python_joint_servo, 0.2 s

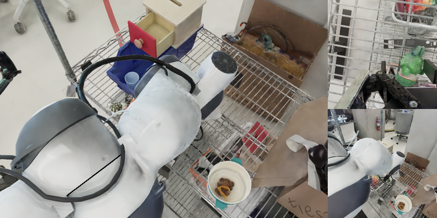R joints -19 57 26 -88 -13 136 82, 670 79 26, -9 23 -97, 97 25 -3, 66. Camera 285 -218 925, 34 35 -87, 71 -70 0
arm.servo_j([-0.326, 1.000, 0.445, -1.540, -0.220, 2.370, 1.428])
arm.gripper.move(0.066)

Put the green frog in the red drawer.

arm.servo_j([-0.316, 1.040, 0.442, -1.498, -0.221, 2.396, 1.423])
